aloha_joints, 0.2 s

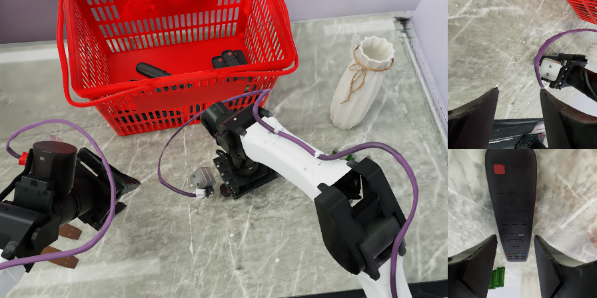R joints 38 132 105 -64 3 -79, 372 -77 26, 3 -5 -100, 89 45 0, 46. L joints -16 66 52 -38 4 -65, 275 178 169, 58 -24 -78, 54 -60 59, 54. Camera 14 0 870, 44 0 -90, -1 -100 0
[-0.278, 1.152, 0.903, -0.658, 0.070, -1.135, 0.59, 0.657, 2.312, 1.840, -1.109, 0.060, -1.380, 0.49]

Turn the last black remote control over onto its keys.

[-0.278, 1.152, 0.903, -0.658, 0.070, -1.135, 0.58, 0.657, 2.312, 1.840, -1.108, 0.060, -1.380, 0.00]
